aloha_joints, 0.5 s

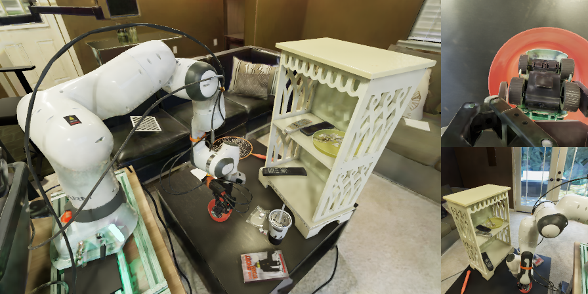R joints 20 73 -5 -105 -1 162 11, 424 99 45, -25 -14 -96, -15 98 -10, 69. Camera 83 -487 912, 41 70 -59, 86 -52 -2
[0.341, 1.271, -0.088, -1.825, -0.012, 2.826, 0.189, 0.83]

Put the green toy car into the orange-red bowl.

[0.339, 1.271, -0.086, -1.824, -0.012, 2.826, 0.189, 1.00]
